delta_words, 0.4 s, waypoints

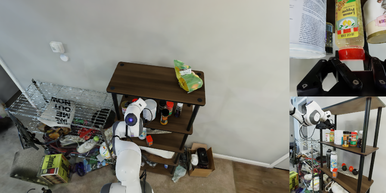R -68 978 774, 2 58 82, -100 -1 3, 55. Camera 1469, 0 76 65, 100 0 0

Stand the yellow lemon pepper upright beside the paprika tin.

R up 7 tipaway 1 close 11
